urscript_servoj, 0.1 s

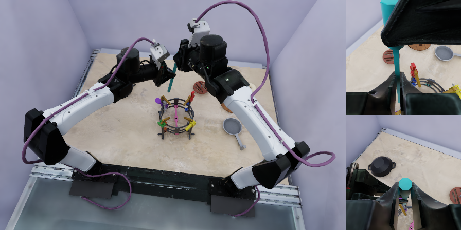R joints 37 87 94 -20 1 11, 378 -17 388, 79 56 -24, 53 -83 -18, 17. L joints -32 86 71 3 26 6, 369 1 307, 53 -83 -18, -85 -53 -1, 6. Camera -118 -37 864, 47 3 -88, 10 -99 2
servoj([0.6468, 1.5144, 1.6359, -0.3506, 0.0235, 0.1927]) # right
rq_move(206) # right
servoj([-0.5656, 1.5000, 1.2462, 0.0553, 0.4522, 0.1091]) # left
rq_move(238) # left

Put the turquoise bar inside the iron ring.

servoj([0.6468, 1.5144, 1.6381, -0.3546, 0.0241, 0.1927]) # right
rq_move(224) # right
servoj([-0.5651, 1.5007, 1.2476, 0.0526, 0.4487, 0.1107]) # left
rq_move(255) # left
